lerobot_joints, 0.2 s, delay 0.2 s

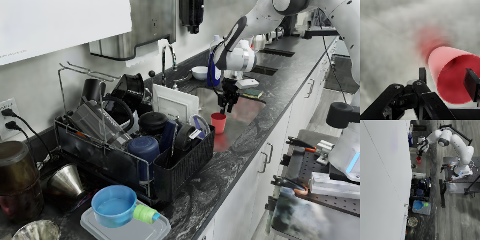R joints -26 50 -8 -100 28 144 -34, 530 -331 109, 4 17 -98, 37 91 17, 45. Camera 159 918 776, 39 -78 -49, -89 -45 1
{"j1.pos": -26.5, "j2.pos": 50.2, "j3.pos": -7.9, "j4.pos": -100.5, "j5.pos": 27.9, "j6.pos": 144.0, "j7.pos": -34.1, "grip.pos": 53}

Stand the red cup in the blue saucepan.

{"j1.pos": -27.0, "j2.pos": 56.4, "j3.pos": -6.7, "j4.pos": -95.7, "j5.pos": 28.0, "j6.pos": 147.1, "j7.pos": -35.1, "grip.pos": 53}
